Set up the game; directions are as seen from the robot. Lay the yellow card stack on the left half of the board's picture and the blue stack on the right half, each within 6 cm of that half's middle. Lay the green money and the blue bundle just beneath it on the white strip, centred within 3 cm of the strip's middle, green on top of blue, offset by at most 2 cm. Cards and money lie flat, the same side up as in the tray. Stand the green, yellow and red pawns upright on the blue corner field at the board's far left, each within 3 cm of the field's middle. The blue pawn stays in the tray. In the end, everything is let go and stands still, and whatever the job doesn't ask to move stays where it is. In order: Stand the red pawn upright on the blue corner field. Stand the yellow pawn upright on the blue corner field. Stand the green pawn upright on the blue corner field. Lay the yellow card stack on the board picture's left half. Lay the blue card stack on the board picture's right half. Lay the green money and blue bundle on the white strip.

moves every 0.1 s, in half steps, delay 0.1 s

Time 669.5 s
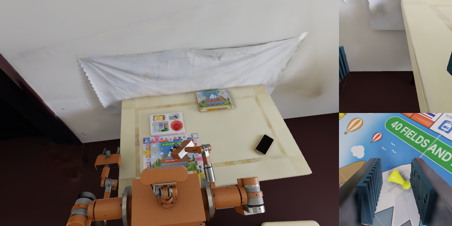C555 R494827397435571529553514584024e566811313 L382819395491539592599498511089e396811251

R520500504521424516500
R516498502519426516500
R516500502517428514500
R508508503511448509500
R501512506507468507500
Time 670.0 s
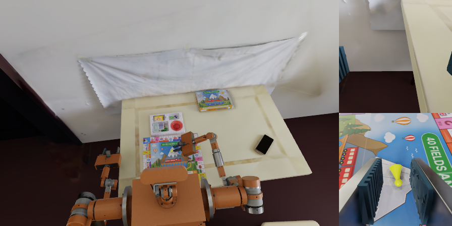C555 R497827398419558490489501599024e581808332 L382819395491539592599498511089e396811251

R498512502504486504500
R496512500
R498506498
hold
hold
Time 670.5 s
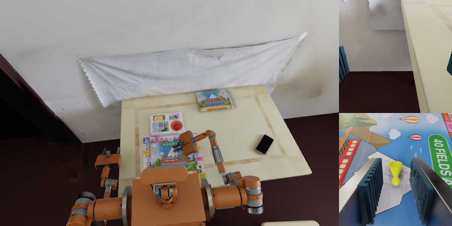C555 R497829397419557485482500598024e581806336 L382819395491539592599498511089e396811251

hold
R498506500
R496508498
R494514497
R490522497500498500500
R492518497
R494510497
